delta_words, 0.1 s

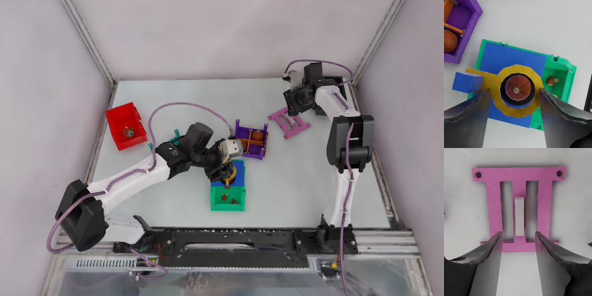R 268 880 676, -26 85 46, 87 -1 50, 36. L -7 805 387, 74 65 18, 23 2 -97, 52. Camera 968, -2 87 50, 100 3 0

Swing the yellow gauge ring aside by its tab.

R right 0 close 1 L left 7 up 4 near 8 tipnear 1 ccw 7 tipleft 1 close 15
